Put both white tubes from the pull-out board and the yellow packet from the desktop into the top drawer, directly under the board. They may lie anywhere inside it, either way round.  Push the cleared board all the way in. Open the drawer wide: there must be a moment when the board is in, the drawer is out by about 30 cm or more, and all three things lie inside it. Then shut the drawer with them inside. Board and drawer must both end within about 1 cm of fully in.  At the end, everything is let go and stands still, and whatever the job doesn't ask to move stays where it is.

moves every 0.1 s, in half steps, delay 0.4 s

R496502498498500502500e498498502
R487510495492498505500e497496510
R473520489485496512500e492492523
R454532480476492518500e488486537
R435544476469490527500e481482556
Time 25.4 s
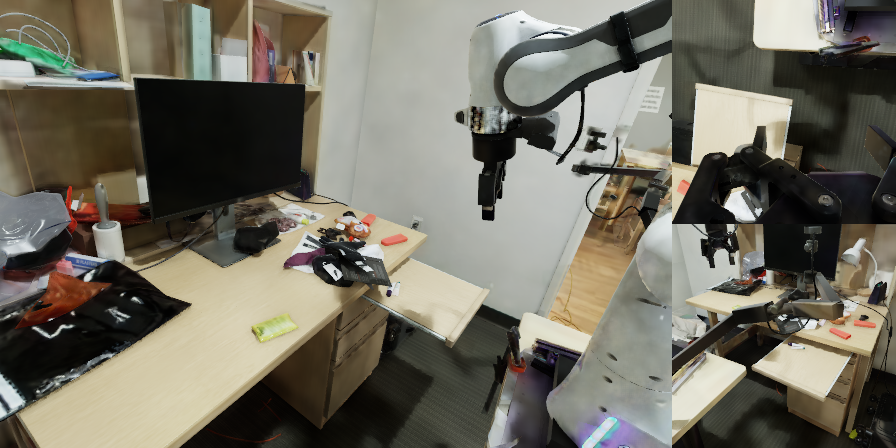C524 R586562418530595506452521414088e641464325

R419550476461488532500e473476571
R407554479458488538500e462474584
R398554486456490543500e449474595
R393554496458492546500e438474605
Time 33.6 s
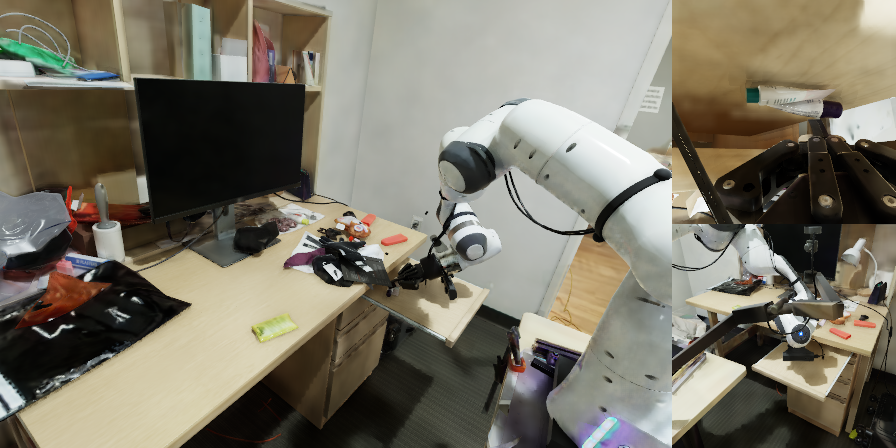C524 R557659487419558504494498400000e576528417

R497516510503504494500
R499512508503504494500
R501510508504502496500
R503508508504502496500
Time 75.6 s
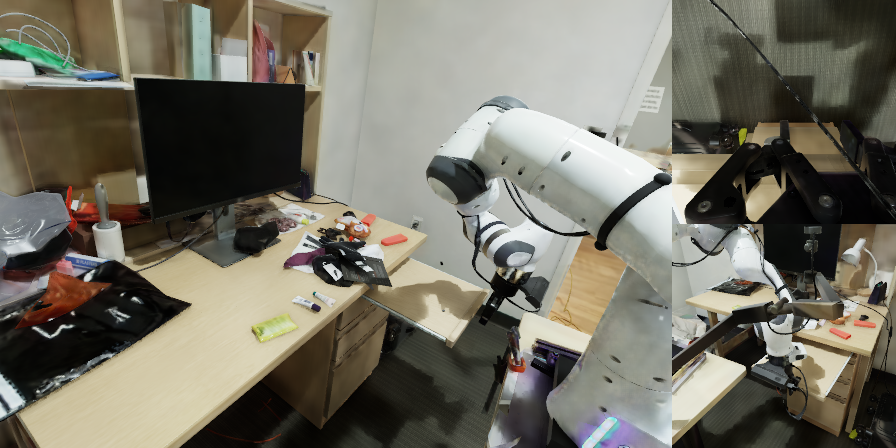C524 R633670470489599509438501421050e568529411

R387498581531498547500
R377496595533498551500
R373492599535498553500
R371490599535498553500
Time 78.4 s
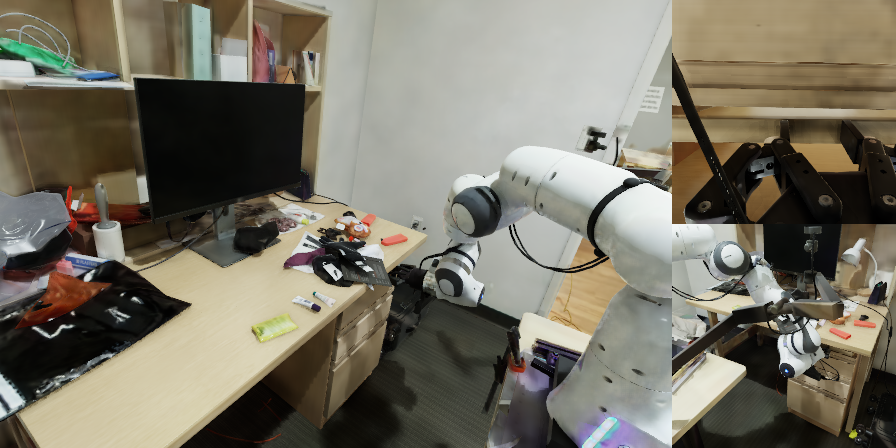C524 R559669528425522563436500423050e591555423

R489510495
R490506497
R490504497
R492504497
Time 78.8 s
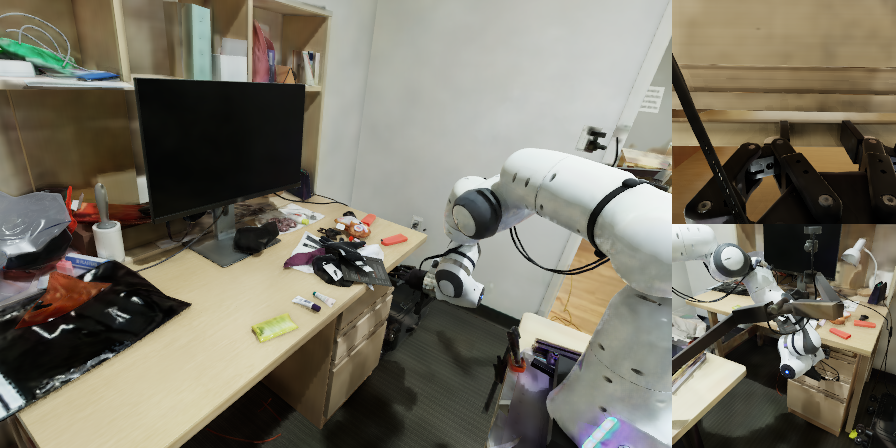C524 R559670528424521562437500423050e592556423

R492502497
R492502497
R492502497
R492502497
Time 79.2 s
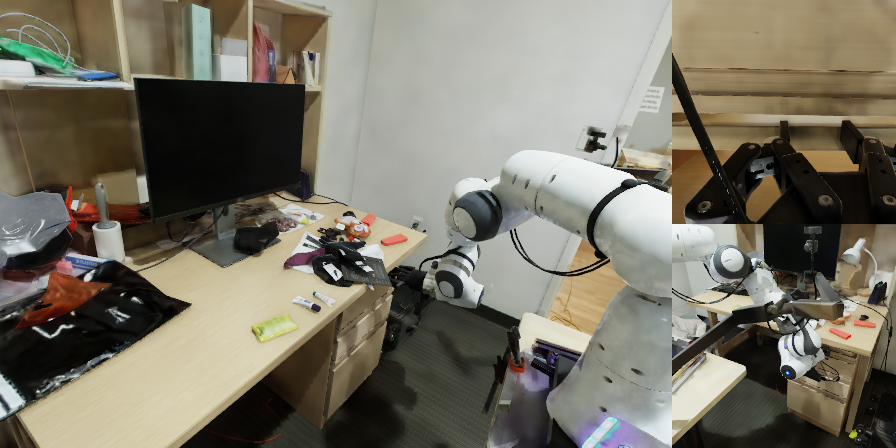C524 R559670528424521561437500422050e593557422

R492502497
R492502499
R492500499
R492500499
R494500499
R494500499
R494500499
R494500499
R494500499
R494500499
R494500499
R504504481498498498500
R516510462496498496500
R511520447493500493500
R506528435489500489500
R491530433486500485500
R480528436484502481500
R472526440484502479500
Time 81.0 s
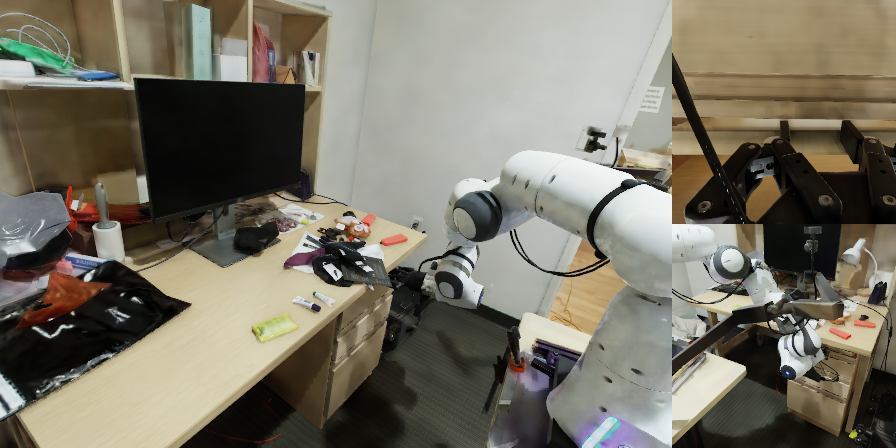C524 R558672526423522560439500421050e592558422

R472520444484504479500
R488510457488504483500
R497502468491504487500
R504498480493506491500
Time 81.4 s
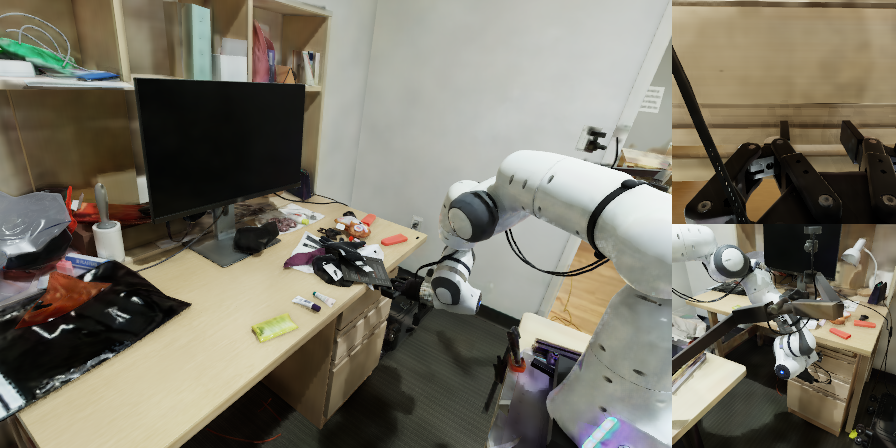C524 R554679518423530557440498420050e589557421

R509494489495506492500
R510492497495508494500
R510490501496506496500
R507488507498506496500
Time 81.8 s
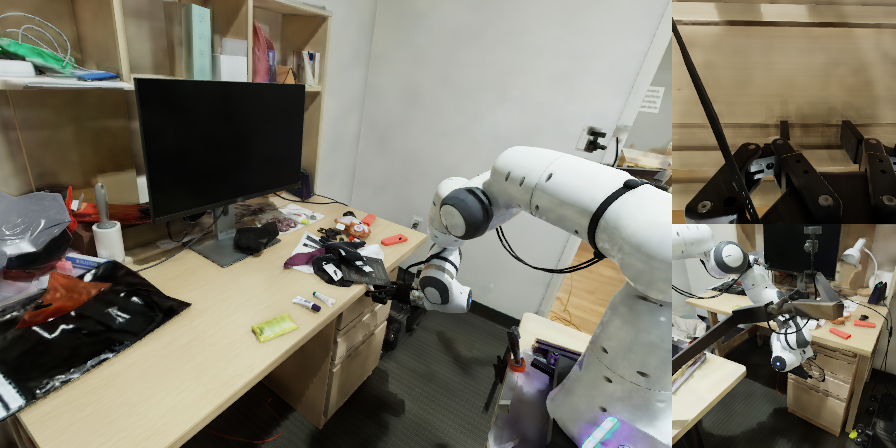C524 R547682513425537554441498419050e583555419

R509488507498506498500
R509486507498506500500
R509482507500506504500
R507478507503506506500
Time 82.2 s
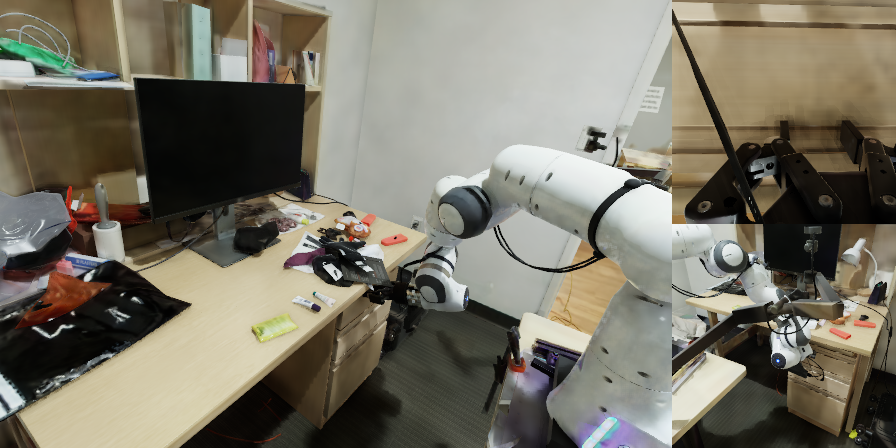C524 R545683513426539554441499419050e582555419

R507478507507506511500
R505476510510506517500
R503478510514506523500
R503480512519506526500
R507488511521506526500
R507490511523504528500
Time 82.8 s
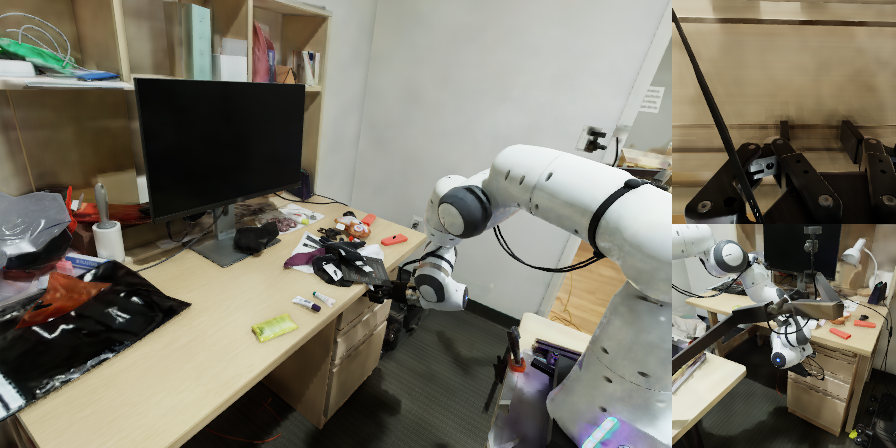C524 R545683514426540554441499420050e582554419

R505490512525504528500e552560501
R503492514525504528500e554566499
R505492514520504520500
R505492512513502513500
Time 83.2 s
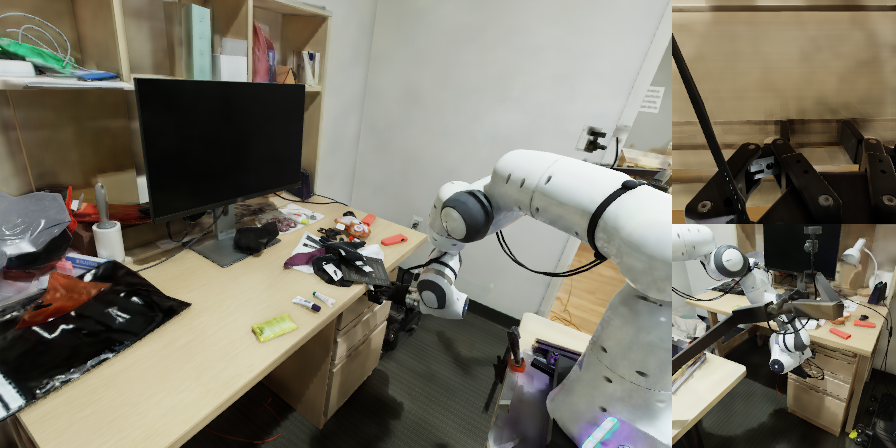C524 R544681514423530557440497420050e585557419

R505494510509500507500
R503494510
R503494508
R503494508
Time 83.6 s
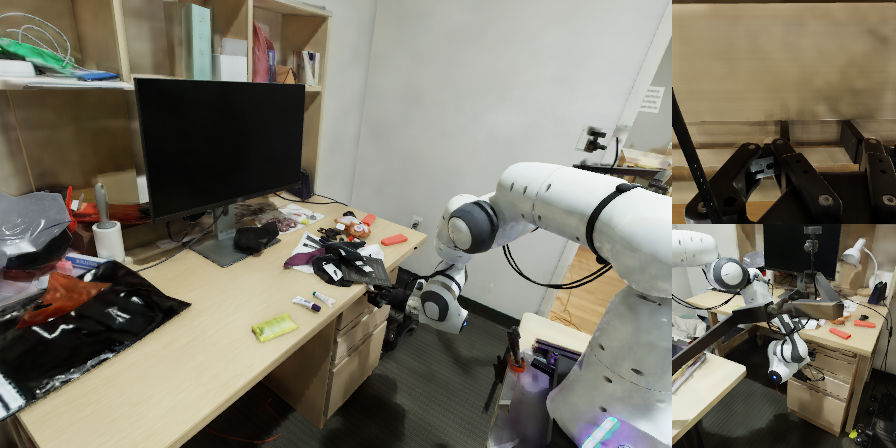C524 R543681514421514560439497421050e591565419

R503494508
R503494508
R503494508
R503494508
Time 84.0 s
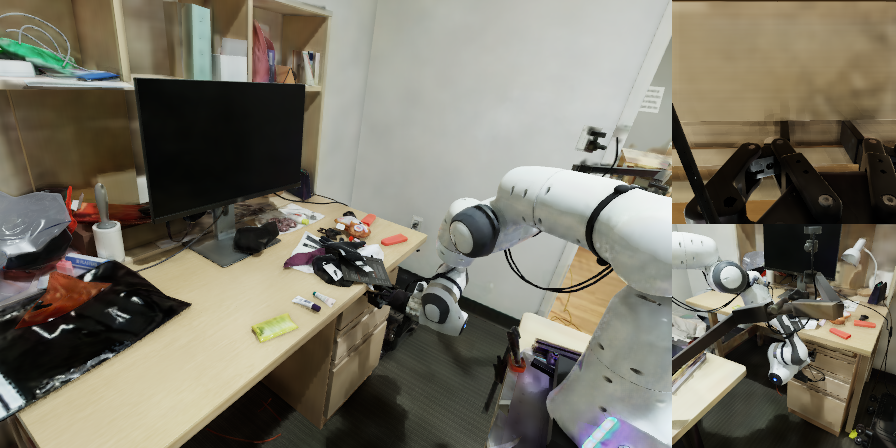C524 R544681515421512560439498421050e592567419

R503494508
R503494508
R503494508
R503494508497502506500
R505496508493502509500
R505496508487504513500
R507498505485504515500
R512498501487504513500
R518500494489504511500
R534500483489504509500
R549500471489504509500e524478516
R566500457489504509500e526472518
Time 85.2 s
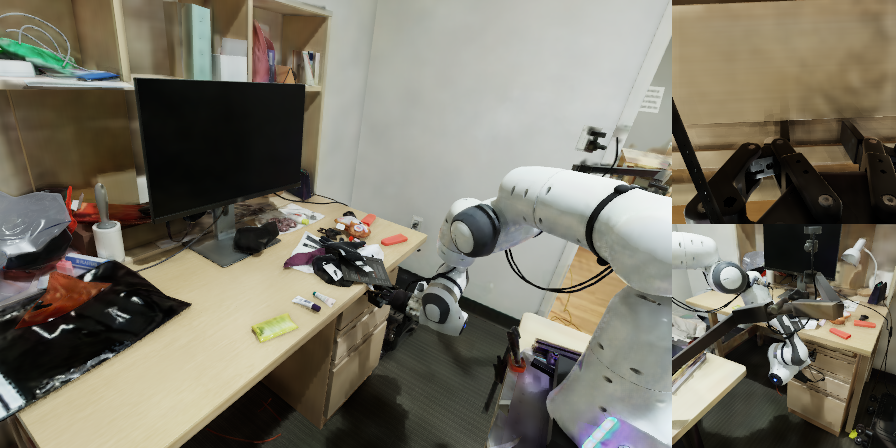C524 R544681515421511560439494421050e593567419

R581500446489504509500
R590500439489504509500
R594500436487506507500
R596500434486506505500
R596500434486506503500
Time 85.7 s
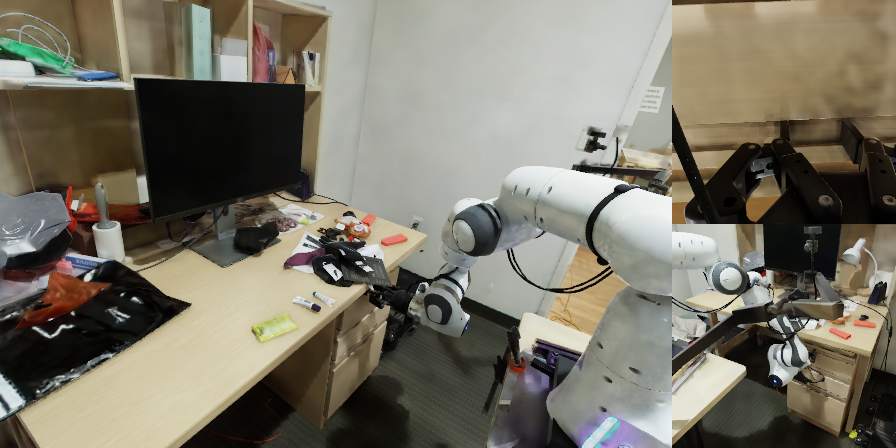C524 R545681514420511560440494420050e594567420

R598500432484506504500
R600500432484506502500e501462512
R592500437493504495500e491468509
R585500441503504488500
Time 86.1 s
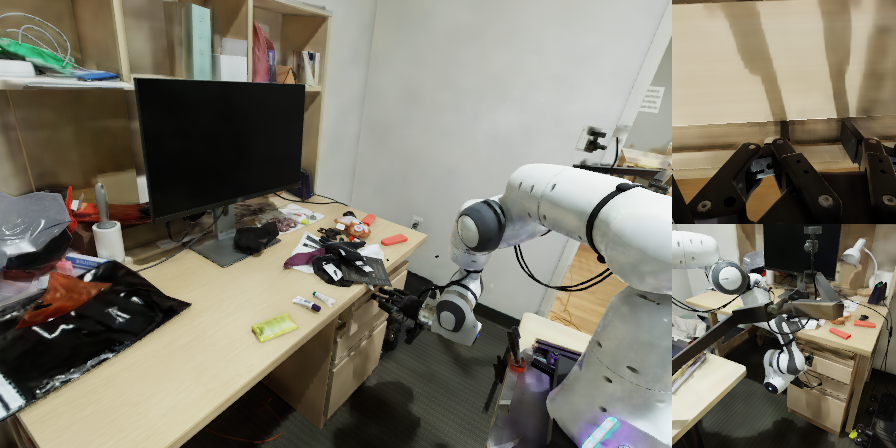C524 R552680509420508559440494420050e597566421

R581502446496504476500
R577500446489504467500
R568480457480504462500
R563466466472504457500e405376497
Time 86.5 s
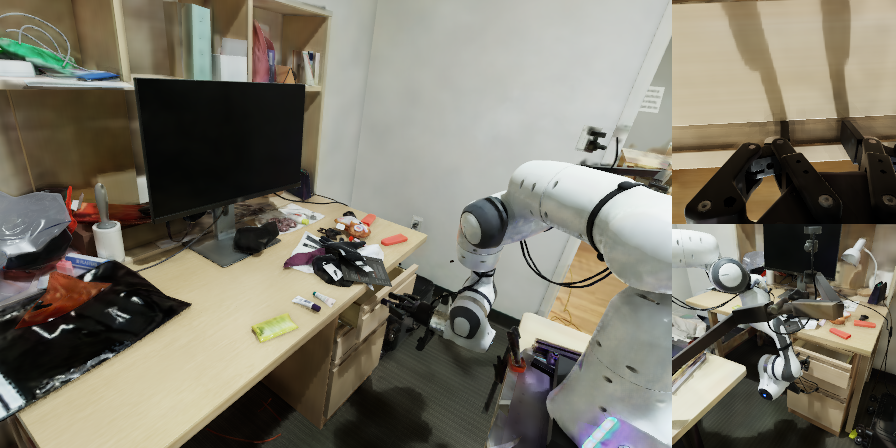C524 R561681502420507559440494420050e599563422

R555438487467504453500e388354487
R548416501463506451500
R546398516463508451500
R546390518463510453500
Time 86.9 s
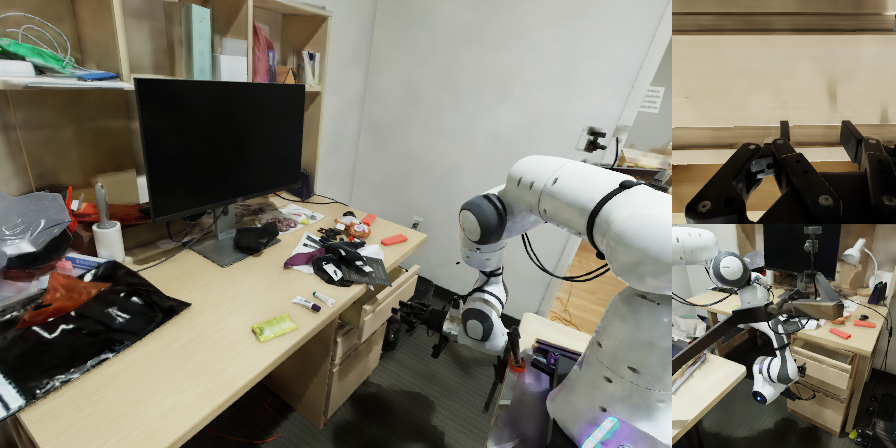C524 R570685496421520558440498420050e596559423

R544412502473510469500e430388465
R543436486484510483500e455426474
R541466472491510493500
R543486466494508497500
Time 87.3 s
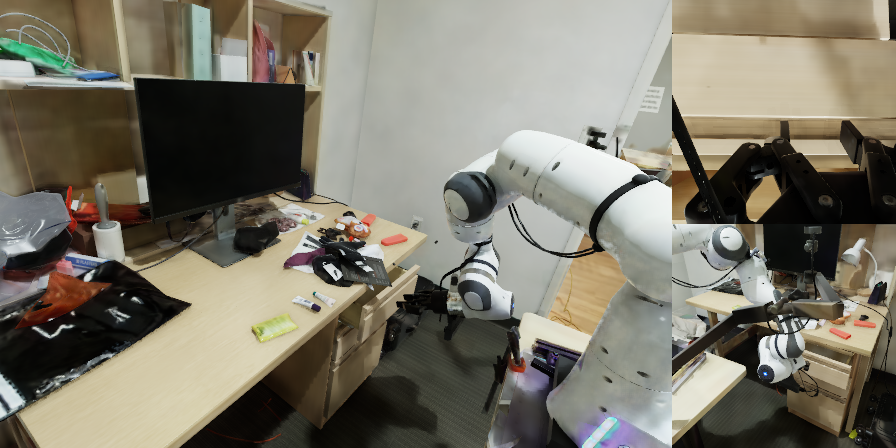C524 R573679499428547551442500419050e583544421

R540488474494510499500
R534484483496508500500
R527480487496508500500
R517480488498506502500
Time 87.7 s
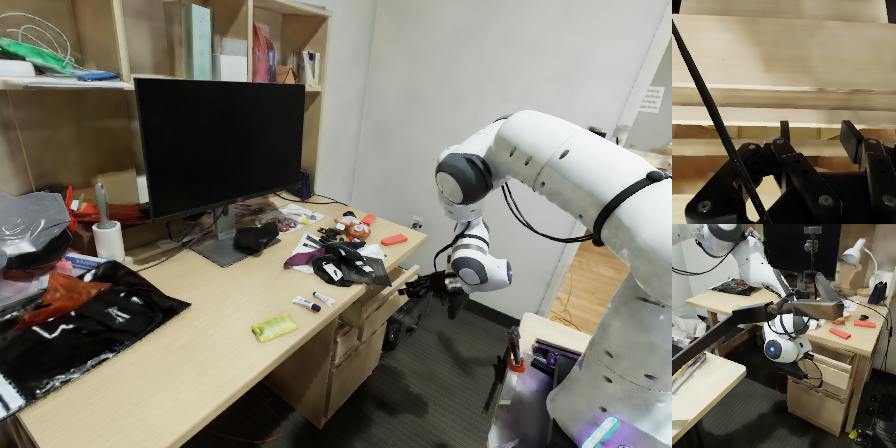C524 R574671501434558548441500419050e576534417

R507484489
R501490492
R500498496
hold
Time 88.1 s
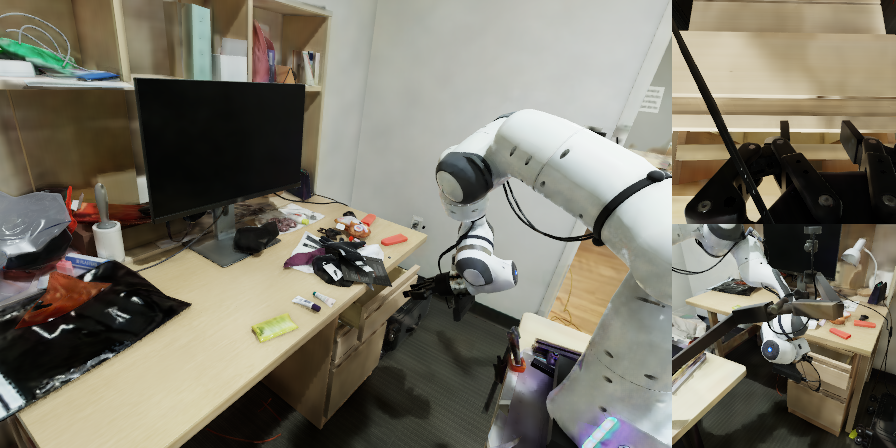C524 R578671500436560549439499421050e576533417

R500504502
R500504504
R500504504
R500504502
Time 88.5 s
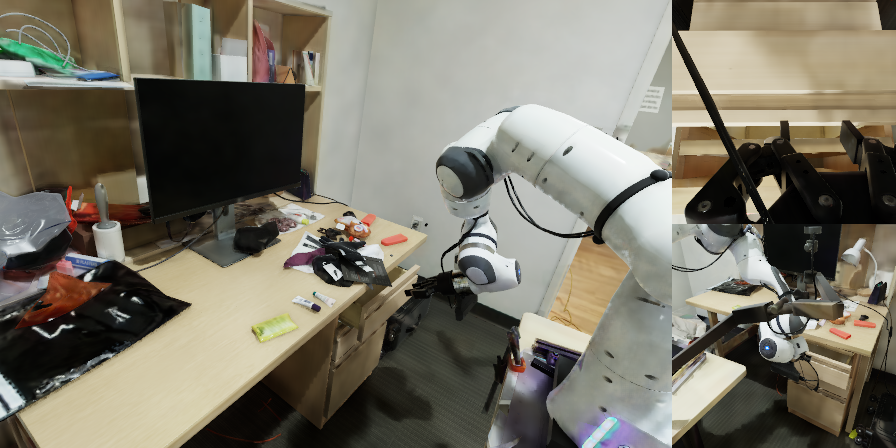C524 R578669498436559549438498421050e575531417

R500506502
R500506502
R500506502
R500506502
R478506526
R457504548502498502500
R438506568
R431512575502500502500
R434520569
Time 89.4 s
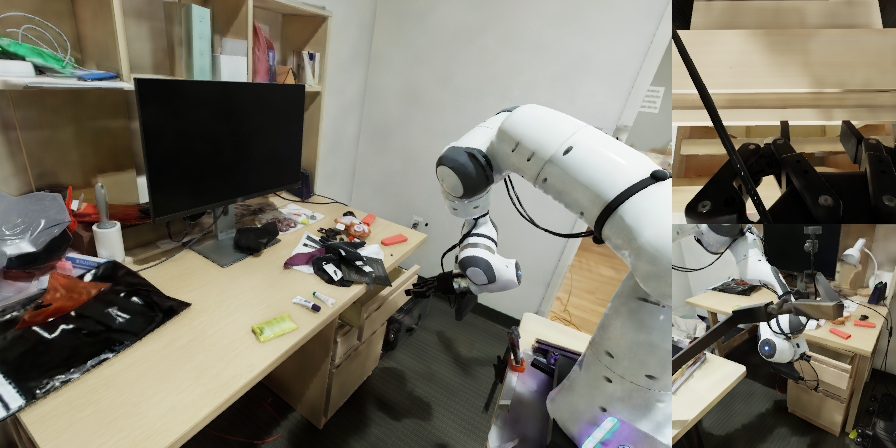C524 R578668498436559549438498422050e575531417

R441524558
R451534549
R458538544495504494500
R473550533491504491500
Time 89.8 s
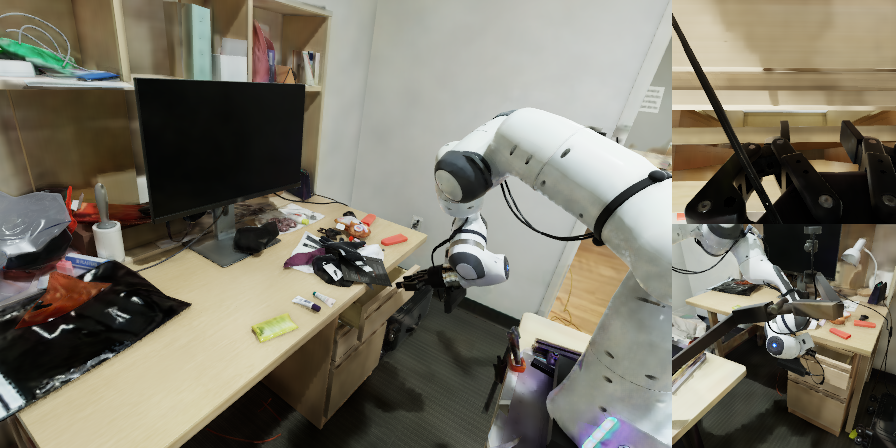C524 R570666507434556550439499421050e575533417

R484560524488504485500
R495564515484502479500
R503568506482500476500
R518552494477500472500
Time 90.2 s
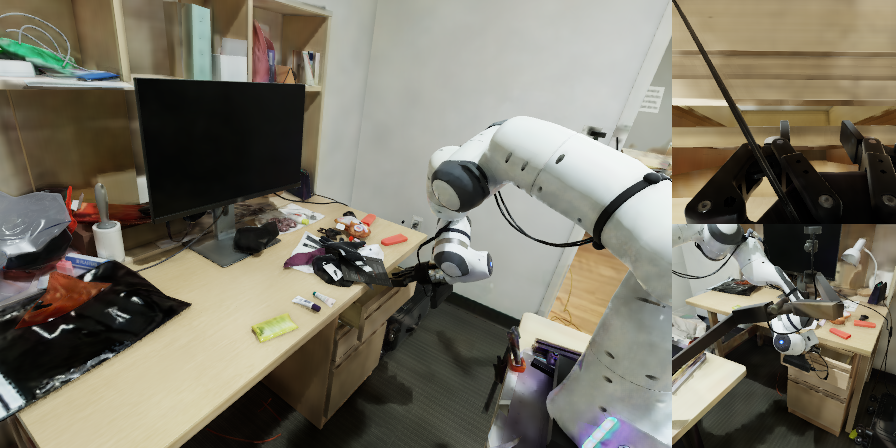C524 R562669513434556550439499421050e574538416

R536546480475500466500
R561540464472500463500
R578540450472502461500
R604536430470502459500
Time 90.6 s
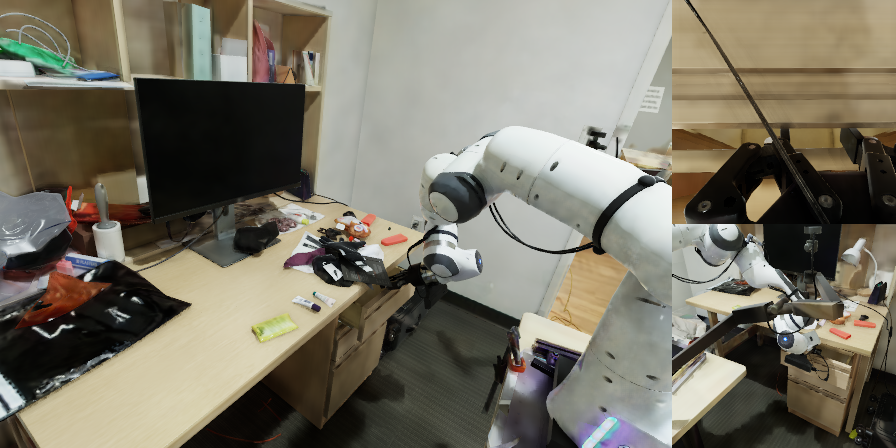C524 R560675515438562547438498421050e572542415

R626532411470504457500e483468490
R640526396469504455500e483462488
R648520387469504455500
R645512385470502457500
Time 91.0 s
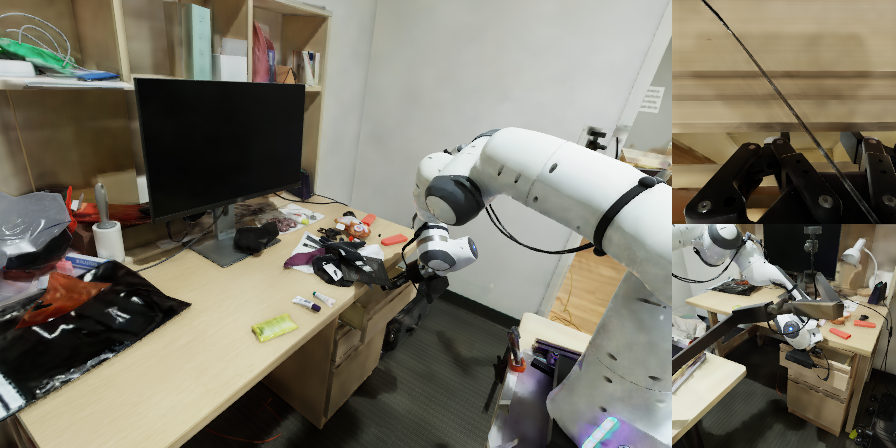C524 R561676514444572541439498421050e570542414

R641506386470502457500
R638500388470502459500
R634496390470504459500
R621494400474502462500
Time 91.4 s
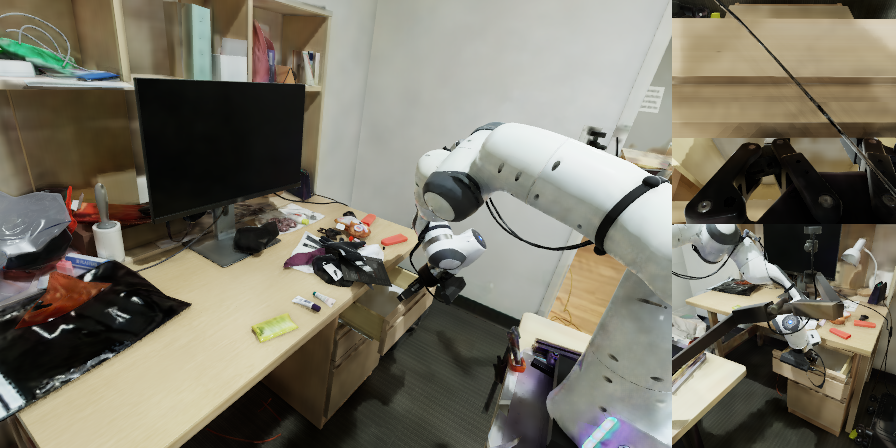C524 R578680503460587529439499421050e568539412

R608492411479504468500
R595492420481504472500
R587490425483502474500
R565490443488502481500
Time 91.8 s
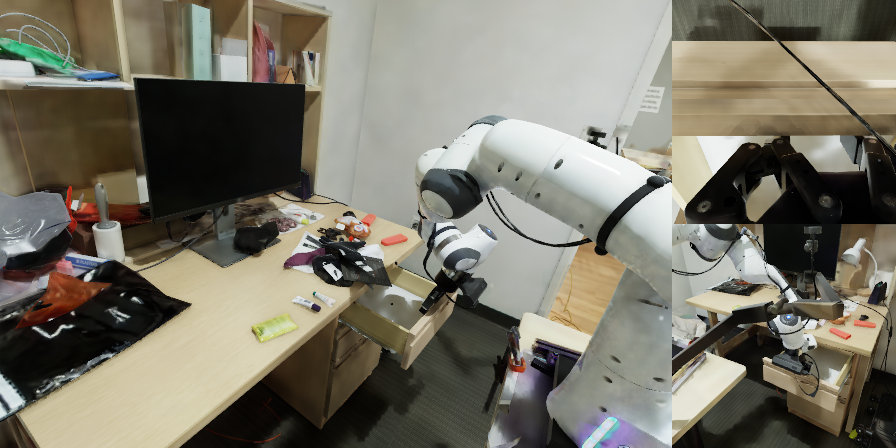C524 R595681490476595517439498421050e565537410

R544490459490502485500
R530490475495502488500
R520490482495502490500
R519490486497502492500
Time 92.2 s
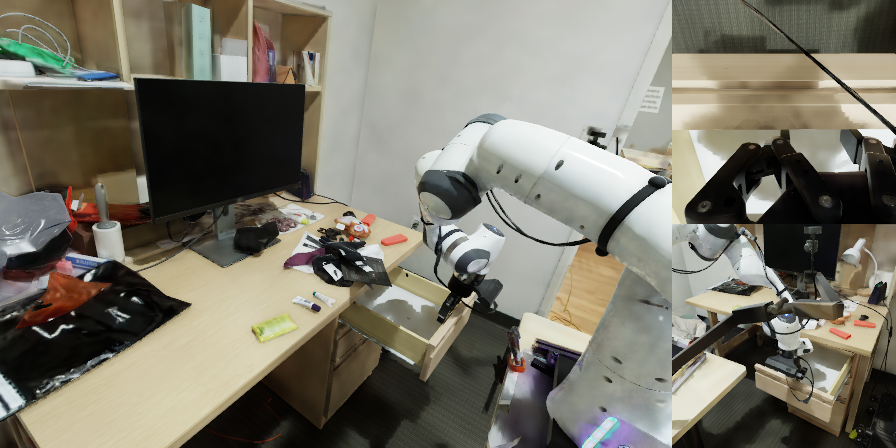C524 R607682480486599509439499421050e564536409

R519490486497502492500
R517490488497502494500
R513490491
R506490495
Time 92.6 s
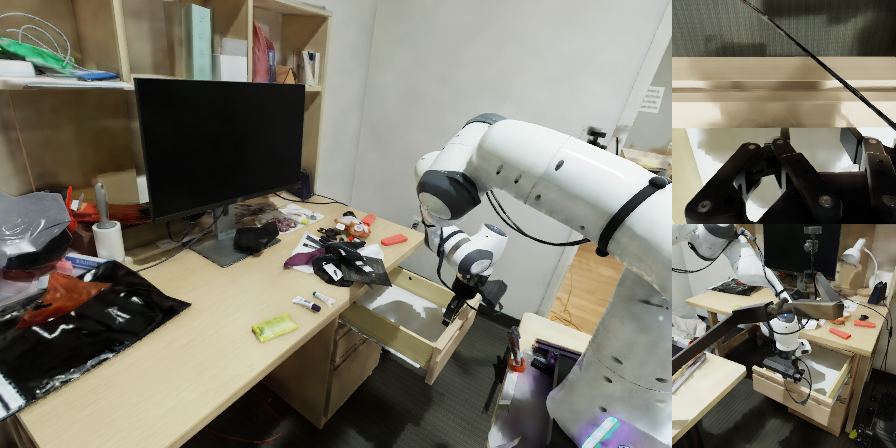C524 R609682478489599507439499421050e563536408

R500492500
R496496502
R494500505
R492502505
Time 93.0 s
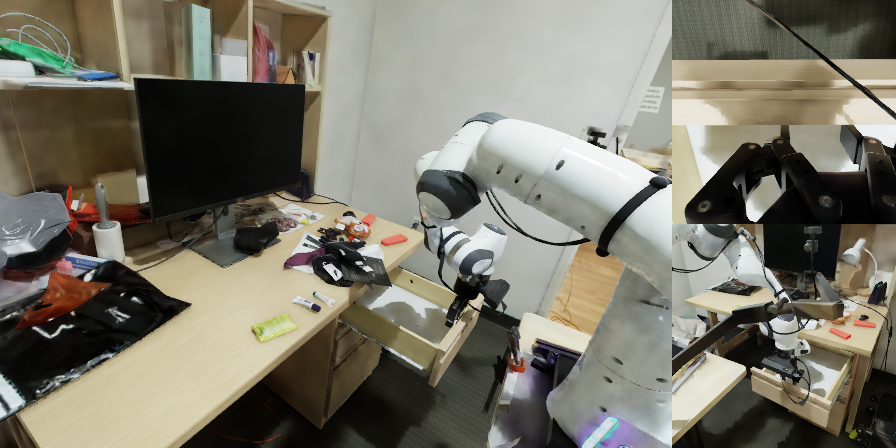C524 R611681476492600506438500421050e563536408

R493504507
R493504507
R493504507
R493504507
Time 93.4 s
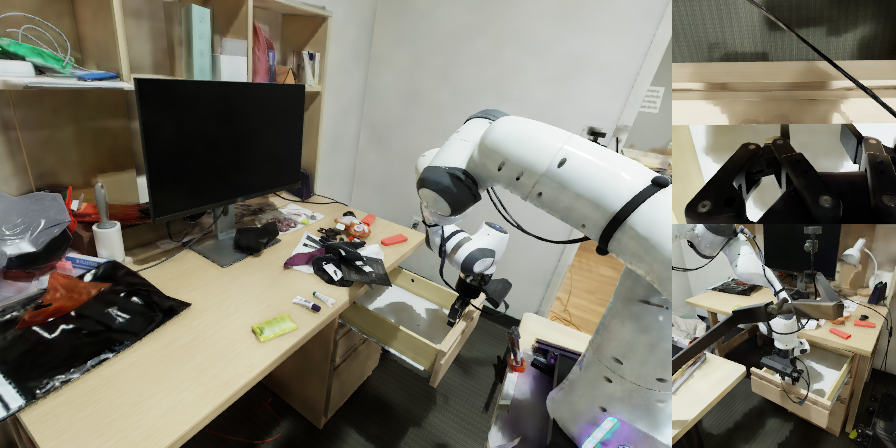C524 R612680476493600506438500422050e563535408

R493504507
R494504505
R496504502
R498504502
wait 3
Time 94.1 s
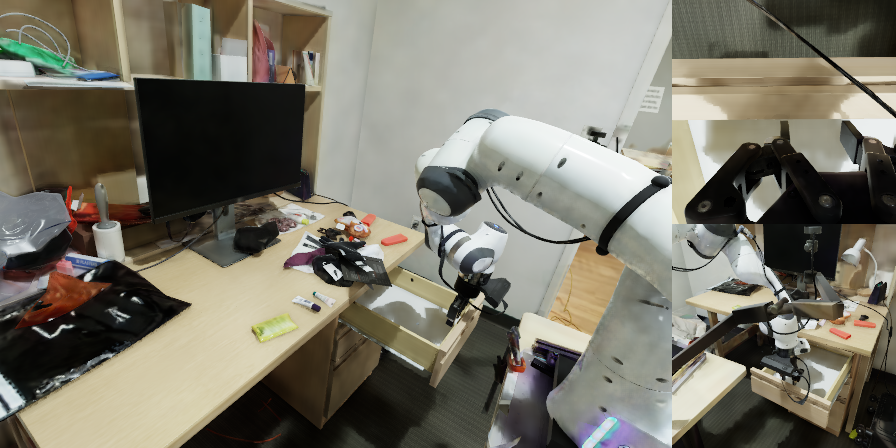C524 R611680476492600506438500422050e563535408

hold
hold
hold
hold
hold
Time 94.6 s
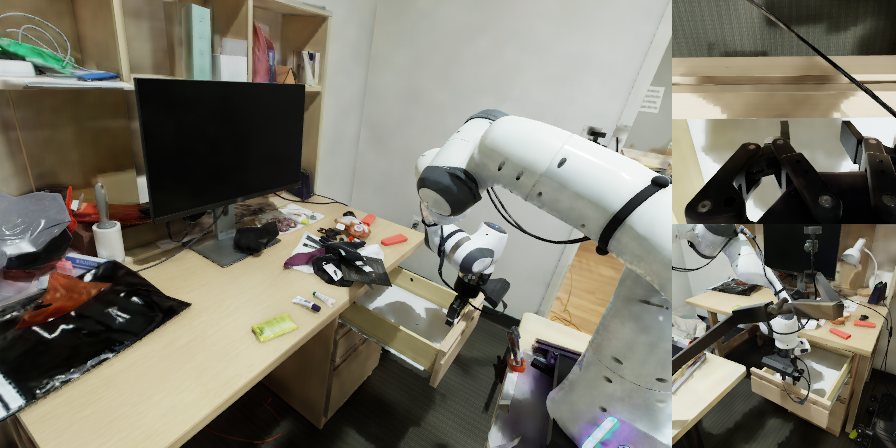C524 R611680477492599506438500422050e563534408

R494458503
R489416507
R483374510
R477344508
R468332497
R465332487
R445342469496506502500
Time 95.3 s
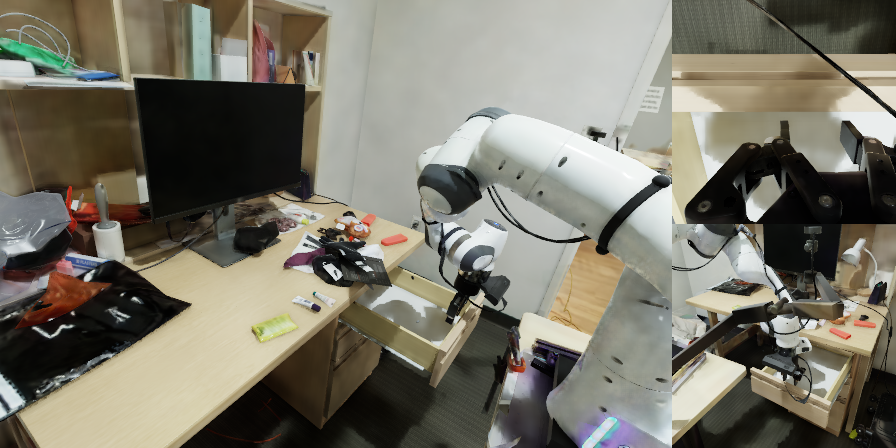C524 R611677478492600506439500421050e563532408

R429352457496506502500
R395376436
R371396418
R354420406496502500495
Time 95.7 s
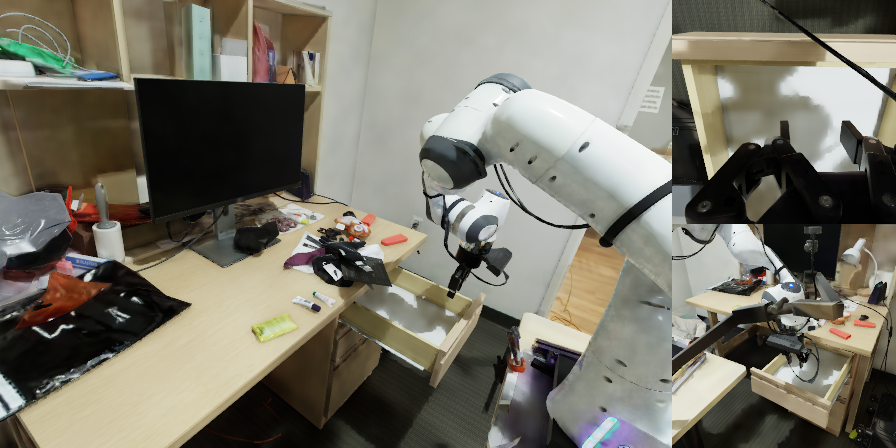C524 R608655483493599507440502420050e560518402

R352432400496502498495
R354442404498502496494
R358446409
R359452417
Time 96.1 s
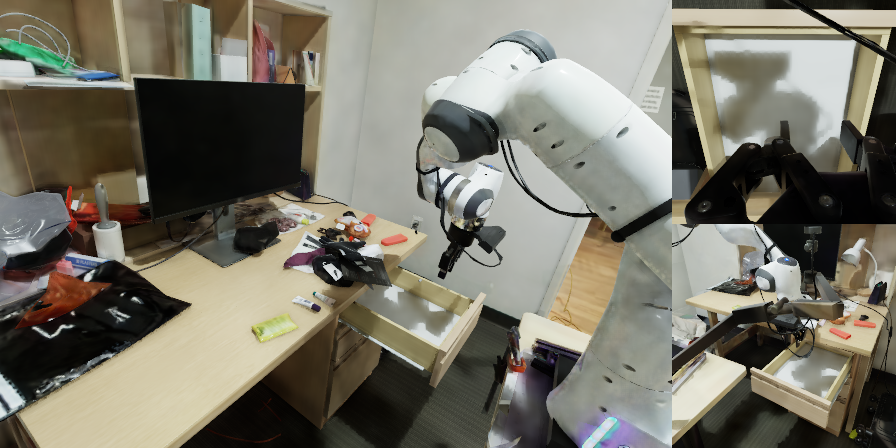C524 R594638479492599507439500421050e556505390

R360456423
R359464431
R357470438
R354480446e494490434
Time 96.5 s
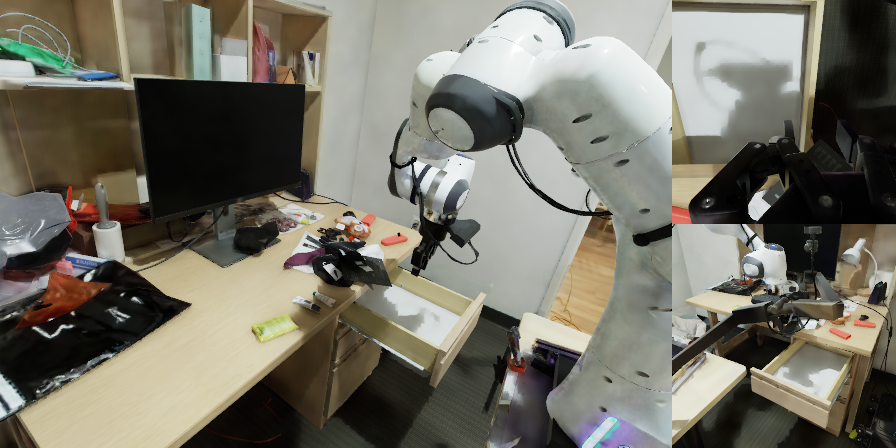C524 R569632468492600505440499420043e551498373

R349486457e491502445
R344494463
R342500467
R342508471
